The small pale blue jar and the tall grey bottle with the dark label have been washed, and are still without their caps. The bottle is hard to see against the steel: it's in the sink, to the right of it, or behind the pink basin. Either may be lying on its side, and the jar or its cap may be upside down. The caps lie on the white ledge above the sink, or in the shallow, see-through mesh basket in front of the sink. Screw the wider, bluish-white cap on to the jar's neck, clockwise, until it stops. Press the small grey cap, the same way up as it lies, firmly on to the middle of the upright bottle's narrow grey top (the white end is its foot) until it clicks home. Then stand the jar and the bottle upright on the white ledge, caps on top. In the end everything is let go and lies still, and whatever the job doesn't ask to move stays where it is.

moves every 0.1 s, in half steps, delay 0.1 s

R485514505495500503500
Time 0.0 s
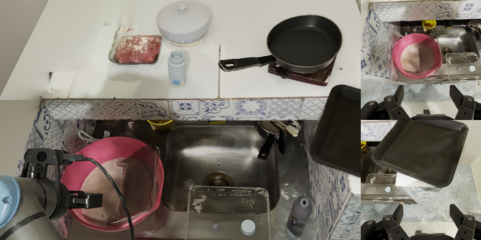C551 R594681333503586550600500494087 L428684349506587549599500489087

R441548519484498510500
R380596532465498516500
R330638529449500519500
R305660508438504516500
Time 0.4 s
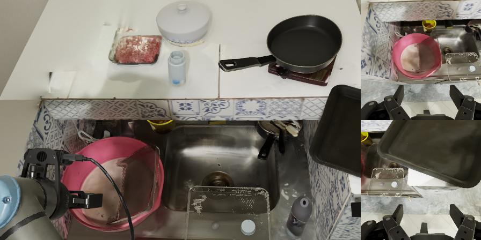C551 R580692337496592538600506494087 L428684349506587549599500489087

R303660477436508508500
R322646455440508499500
R362616448450508495500
R413576459468506495500
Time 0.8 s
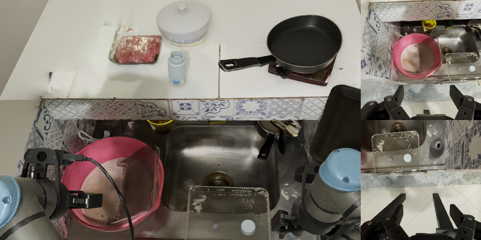C551 R546720333493600500599507487087 L428684349506587549599500489087

R463532479485504497500
R490508494
hold
hold
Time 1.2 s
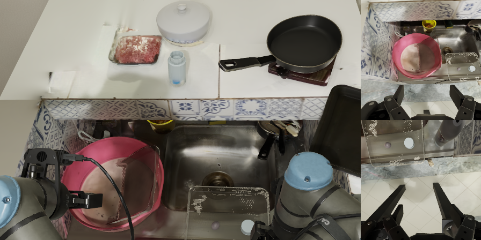C551 R538727329495599490599503484087 L428684349506587549599500489087

hold
R492504510500502500500
R477516534502512498500
R453536566503524495500
R430560593505536493500
R414584611505544493500
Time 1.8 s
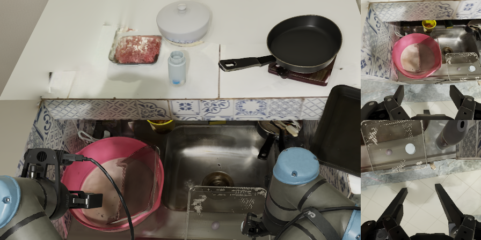C551 R533731337496600492597502475087 L428684349506587549599500489087

R405604621505552493500
R402620622507554492500
R404630613507554492500
R413632597507550494500
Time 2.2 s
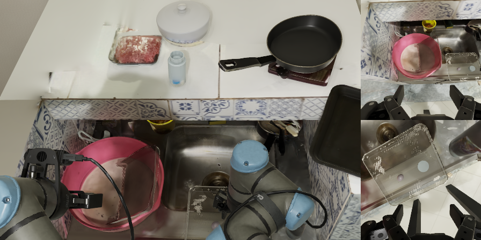C551 R516751358498600496584499445087 L428684349506587549599500489087

R429622577505544497500
R447600557503534497500
R466564534502520500500
R485528516502508500500
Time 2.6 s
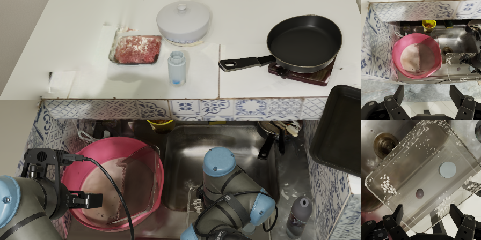C551 R503771372500600499567499425087 L428684349506587549599500489087

R495506503
hold
hold
hold
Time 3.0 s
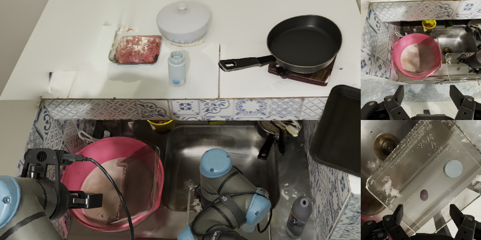C551 R502773373500600500565500424087 L428684349506587549599500489087

hold
R500512500500500500462
R500524502500500500462
R498532502500500500463
R498532502500500500478
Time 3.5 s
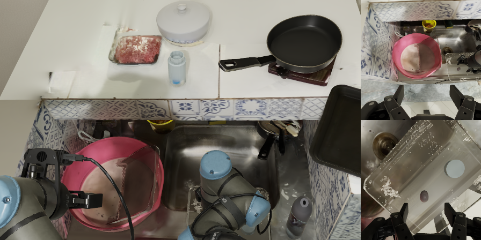C551 R502776373500600500565500424063 L428684349506587549599500489087

R498532502500500500495
R500532502
R500532502
R500532500
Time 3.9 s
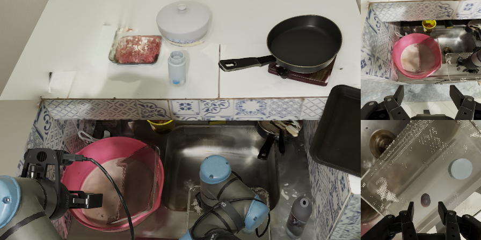C551 R501782374500600500565500424050 L428684349506587549599500489087

R500530500
R502524500
R500520500
R500512500500500500460
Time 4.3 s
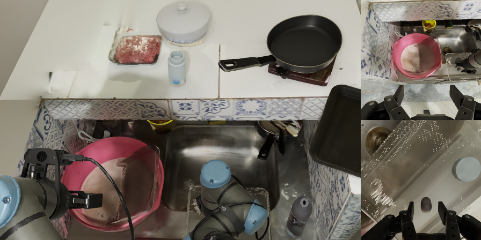C551 R501787374500600500565500424050 L428684349506587549599500489087

R500506500500500500460
R502502500500500500460
R500500500500500500466
R500500500500500500478
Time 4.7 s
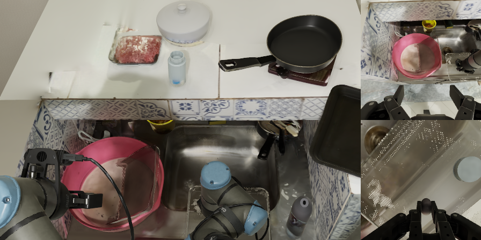C551 R501788374500600500565500424022 L428684349506587549599500489087

R500500500500500500479
R502488500500500500479
R502478502
R509440502500492500490
R511410506500486500490
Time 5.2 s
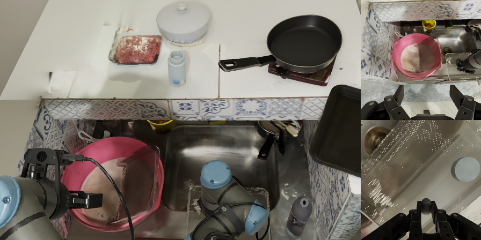C551 R502786373500600500565500424022 L428684349506587549599500489087

R520386508500478500490
R524386509502474500490
R531384510502468502490
R535384509502466502490
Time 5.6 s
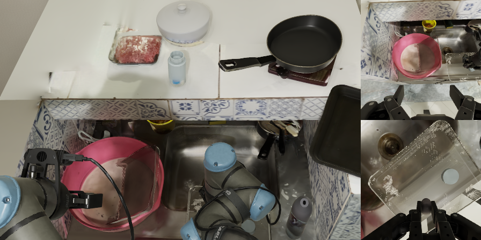C551 R506767374501600500575499434022 L428684349506587549599500489087

R537382508502464502490
R535384509502464500490
R535384509502462500490
R537384508502464500490
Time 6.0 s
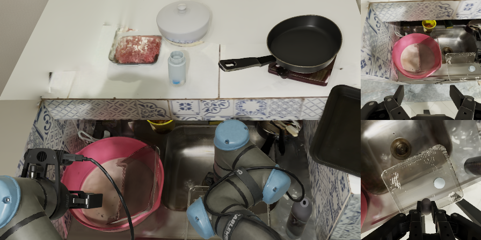C551 R512746376500600501589500453022 L428684349506587549599500489087

R538384506502464502490
R536384506502466502490
R534384505502466502490
R532384505502468502490
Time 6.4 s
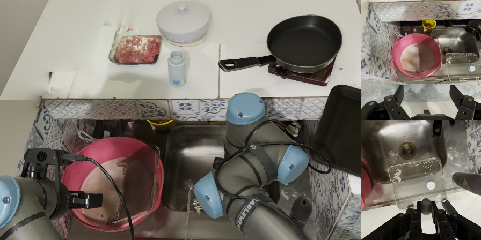C551 R518728377500600502596500472022 L428684349506587549599500489087

R526386505502474502490
R519390504502480502490
R510414500502490500490
R506438501
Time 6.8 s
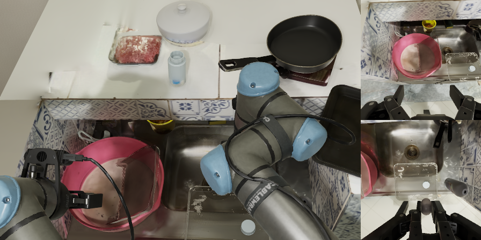C551 R524706378499600503600501490022 L428684349506587549599500489087

R502470500
R500486500
hold
hold
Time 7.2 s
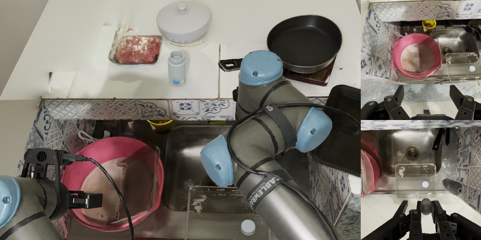C551 R524700378499600503600501491022 L428684349506587549599500489087

L504504507502502500500
L517518531503510497500
L538540561507520492500
L564562586510530490500
L593580597514536487500
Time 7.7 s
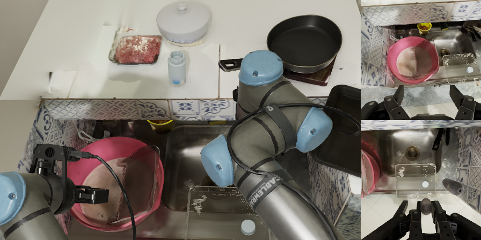C551 R524700377499600503600501491022 L431687354510586550599498483087

L621594595515540484500
L643602582514544481500
L659604562514546481500
L663602536512544481500
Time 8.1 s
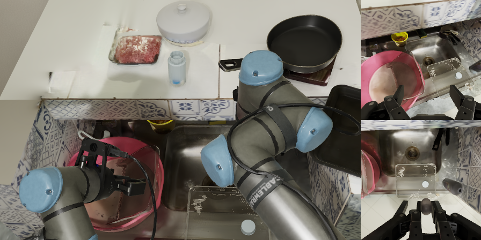C551 R524700377499600503600501491022 L455705372534578553589491456087

L658594513510540481500
L640578494509534484500
L610558486507528486500
L569536487505518493500
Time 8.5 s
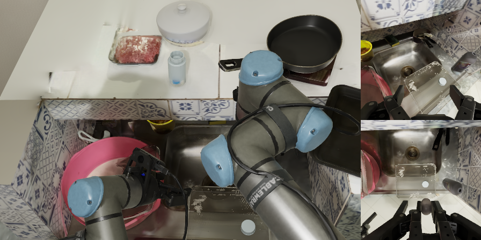C551 R524700377499600503600501491022 L480720375553570547576486436087

L529518494501508496500
L508506498
L502502500
hold
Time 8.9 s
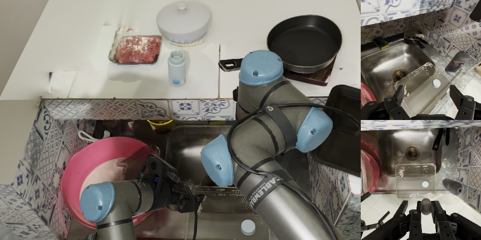C551 R524700377499600503600501491022 L489725373559567544570484430087

hold
L502502502
L512506508502502500500
L528514514504506501500
L544522521508508500500
L557528525510510498500
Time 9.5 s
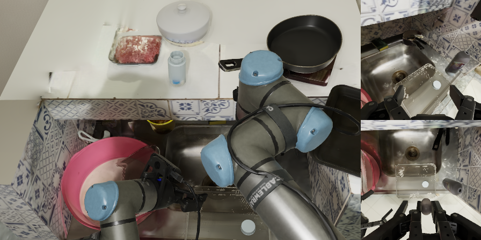C551 R524700377499600503600501491022 L492726375560567544568485429087

L569534526512512497500
L584542521513514495500
L596546516515516495500
L604552506515516493500
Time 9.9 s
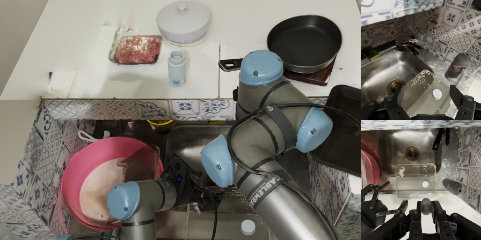C551 R524700377499600503600501491022 L505733380565562545562490422087

L609554495515518495500
L611556482515518493500
L610558470515518493500
L606558461512518491500
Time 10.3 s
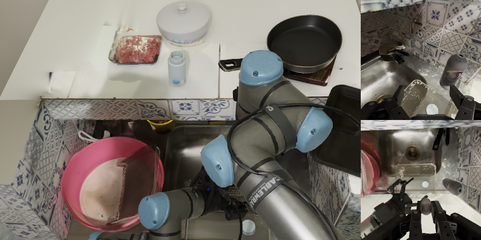C551 R524700377499600503600501491022 L525743378572554543553496415087

L598554454512518491500
L587548450510516492500
L575542451508514492500
L562536454507510494500
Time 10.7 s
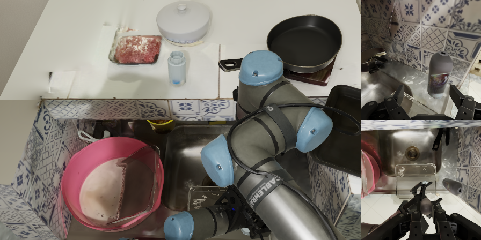C551 R524700377499600503600501491022 L541751371579548539544500410087

L543526464505508495500
L527516476503504497500
L510508490
L503502495
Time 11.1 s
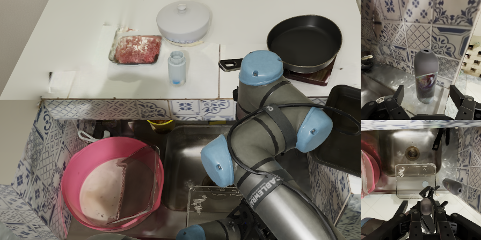C551 R524700377499600503600501491022 L550757364582544536539502408087

hold
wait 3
L510504506
L521506512
L527510512
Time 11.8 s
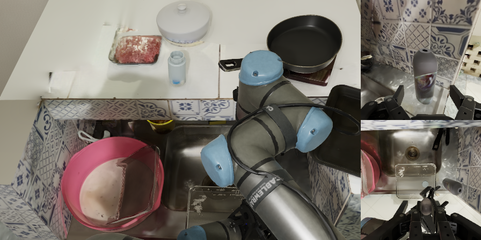C551 R524700377499600503600501491022 L551757364582544536539502408087

L527510512
L527512512
L527510512
L527512511
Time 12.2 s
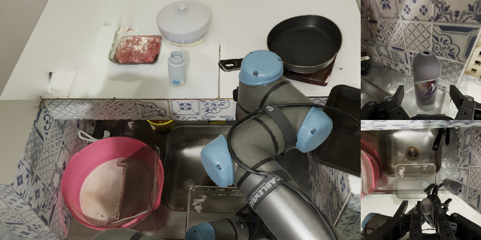C551 R524700377499600503600501491022 L556759367582544536539502408087

L527512511
L525514511
L525514511
L527514512
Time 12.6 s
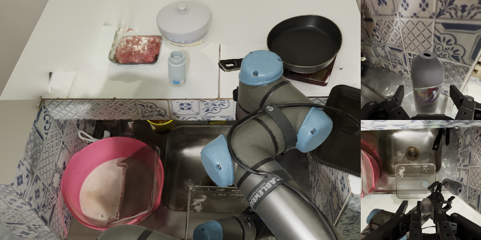C551 R524700377499600503600501491022 L560761368582544536539502408087

L527514511
L522512507
L518510506
L511506504500502500460
